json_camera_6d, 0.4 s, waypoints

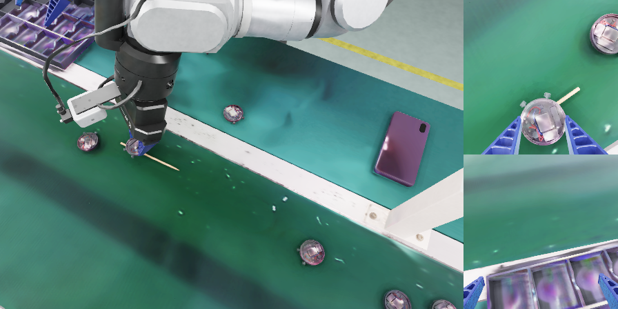R -433 -311 643, -52 83 22, -78 -56 29, 103. L -184 -21 574, -37 60 71, -50 -77 39, 41. Camera 535, 1 -45 -89
{"right": {"position": [-0.433, -0.311, 0.643], "rotation": [-0.362, 0.021, -0.932, -0.775, -0.562, 0.288], "gripper": 0.103}, "left": {"position": [-0.184, -0.021, 0.574], "rotation": [-0.788, 0.209, -0.579, -0.495, -0.774, 0.395], "gripper": 0.041}}

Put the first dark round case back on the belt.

{"right": {"position": [-0.433, -0.311, 0.643], "rotation": [-0.362, 0.021, -0.932, -0.775, -0.562, 0.288], "gripper": 0.103}, "left": {"position": [-0.202, 0.001, 0.573], "rotation": [-0.788, 0.210, -0.579, -0.495, -0.775, 0.392], "gripper": 0.028}}
